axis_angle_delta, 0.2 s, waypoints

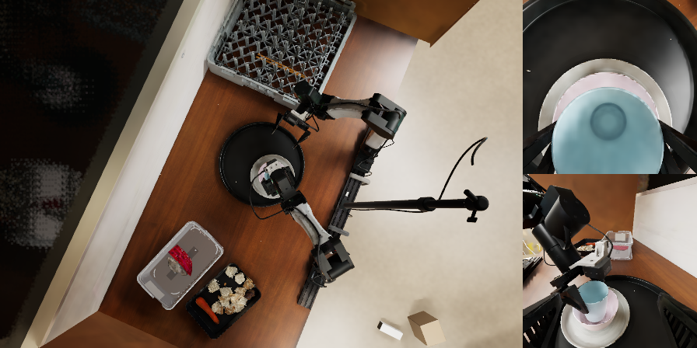R 339 -120 201, 21 98 -6, 98 -21 -2, 94. L 323 10 82, 45 -33 -83, -59 -81 0, 81. Camera 317 151 1511, 4 -9 -100, -92 -39 0

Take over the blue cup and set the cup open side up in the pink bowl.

right position: 0.0 0.0 0.0; gripper: 9.4
left position: 0.5 -0.3 1.6; rotation: -0.65 -0.76 0.00 1.7; gripper: 9.4
